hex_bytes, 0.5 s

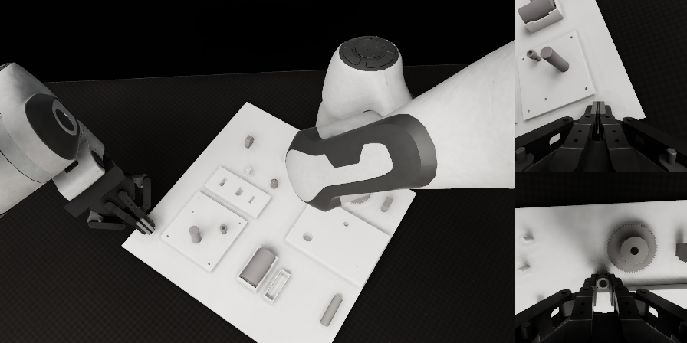R 130 727 394, 0 100 1, 80 0 -59, 14. L -194 741 321, 47 84 -27, -77 24 -59, 1. Camera 771, 0 87 50, 100 0 0

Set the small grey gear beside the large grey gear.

804801801800800800FFA800800800800800800FFF
